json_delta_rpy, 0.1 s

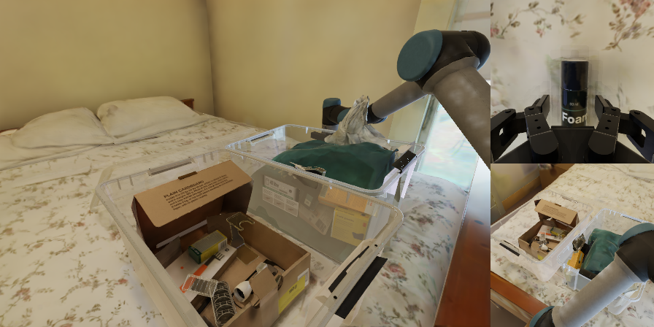R 717 -264 -31, -3 -9 -100, 98 -21 -1, 56. Camera 190 766 453, 68 -61 -41, -67 -74 -2

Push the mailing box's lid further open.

{"arm": {"position": {"x": 0.1, "y": 0.1, "z": 4.2}}}
